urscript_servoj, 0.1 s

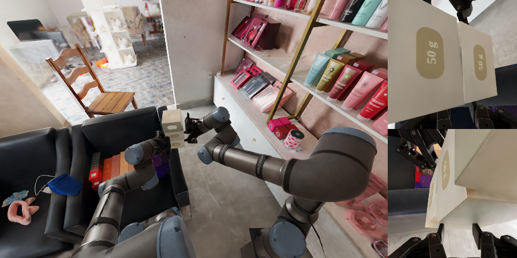R joints -45 -99 -110 -23 105 -53, 501 110 260, 24 61 -76, 92 10 37, 47. L joints -65 -69 -145 -12 58 103, 481 224 252, 76 -24 -61, -64 -8 -77, 31. Camera -103 35 945, 70 3 -72, 0 -100 -3
servoj([-0.7840, -1.7195, -1.9191, -0.4065, 1.8314, -0.9276]) # right
rq_move(119) # right
servoj([-1.1379, -1.2012, -2.5283, -0.2160, 1.0119, 1.8050]) # left
rq_move(164) # left

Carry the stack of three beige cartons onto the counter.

servoj([-0.8967, -1.5820, -2.1118, -0.3255, 1.7745, -0.8469]) # right
rq_move(121) # right
servoj([-1.4452, -1.4344, -2.4099, -0.0676, 1.0689, 1.7392]) # left
